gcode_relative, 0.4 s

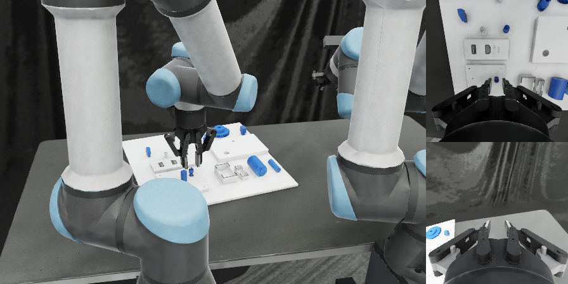R 520 -266 190, 75 -18 -64, -22 -97 1, 34. L 405 152 60, 0 0 -100, 15 -99 0, 26. Camera -603 313 661, 86 -19 -47, -21 -98 0

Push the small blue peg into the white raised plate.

T1 G91 G1 X0.0 Y0.0 Z0.0 A0.0 B0.0 C0.0 S33.9
T2 G91 G1 X-0.2 Y0.8 Z-10.0 A0.0 B0.0 C0.0 S26.2
